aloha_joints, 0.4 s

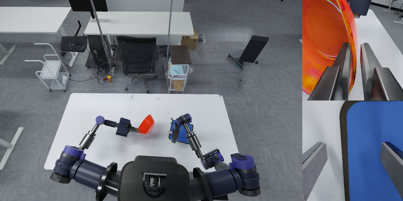R joints 124 -90 -103 -83 10 115 -47, 406 -162 29, 0 -1 -100, 98 -22 0, 52. L joints 74 76 -81 -90 -89 75 60, 397 147 164, -10 -96 -26, -98 4 22, 9. Camera -145 2 1397, 57 4 -82, 6 -100 -1
[1.296, 1.322, -1.415, -1.566, -1.555, 1.313, 1.042, 0.10, 2.159, -1.565, -1.799, -1.446, 0.175, 2.000, -0.816, 0.58]

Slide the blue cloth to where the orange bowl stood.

[1.296, 1.322, -1.415, -1.566, -1.555, 1.313, 1.043, 0.00, 2.151, -1.565, -1.801, -1.438, 0.175, 1.984, -0.816, 0.13]
